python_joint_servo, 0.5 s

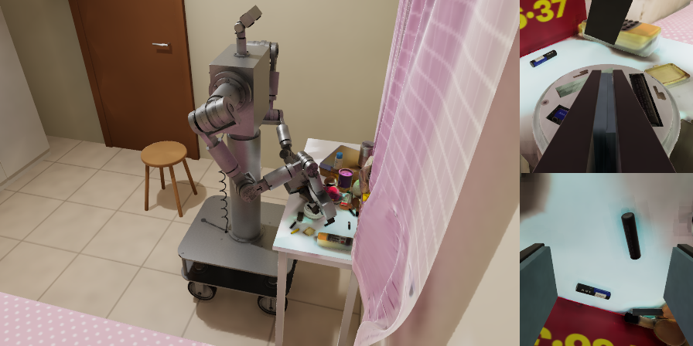R joints 119 -96 57 82 11 -89 5, 438 -237 71, 29 19 -94, -52 85 1, 55. L joints -90 -110 147 -44 143 16 -137, 358 -134 68, 59 -75 -29, -79 -61 0, 0. Torso joints 32. Base. Camera 462 -1510 1138, -20 80 -56, 97 24 0
right.servo_j([2.078, -1.669, 0.989, 1.424, 0.194, -1.546, 0.080])
right.gripper.move(0.055)
left.servo_j([-1.577, -1.924, 2.573, -0.762, 2.503, 0.284, -2.383])
left.gripper.move(0.000)
torso.move(0.032)
base.move(0.000, 0.000, 0.000)

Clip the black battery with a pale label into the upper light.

right.servo_j([2.355, -1.873, 0.965, 0.783, 0.065, -1.301, 0.586])
left.servo_j([-1.578, -1.921, 2.578, -0.753, 2.508, 0.291, -2.388])
base.move(0.000, 0.000, 0.001)
